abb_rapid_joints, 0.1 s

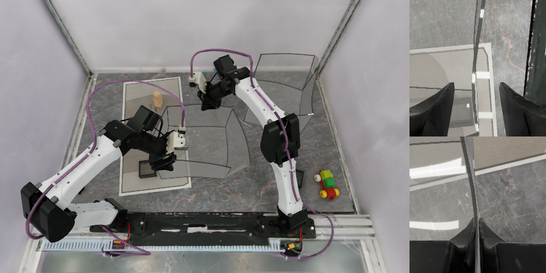R joints 27 129 122 -55 -38 -48, 425 10 147, 4 73 -68, 100 -8 -2, 3. L joints -34 70 63 -58 31 45, 179 107 177, 2 -64 -77, -100 -7 4, 54. Camera -167 -24 966, 49 2 -87, 3 -100 -1
T_ROB_R: MoveAbsJ [26.8,128.9,122.4,-55.3,-38.4,-48.0], vmax, fine, tool0;
T_ROB_R: g_MoveTo 3.1;
T_ROB_L: MoveAbsJ [-33.5,69.5,63.3,-57.7,31.3,44.5], vmax, fine, tool0;
T_ROB_L: g_MoveTo 53.8;

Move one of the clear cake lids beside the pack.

T_ROB_R: g_MoveTo 0.0;
T_ROB_L: MoveAbsJ [-33.0,69.2,60.5,-52.9,31.6,44.8], vmax, fine, tool0;
T_ROB_L: g_MoveTo 54.1;
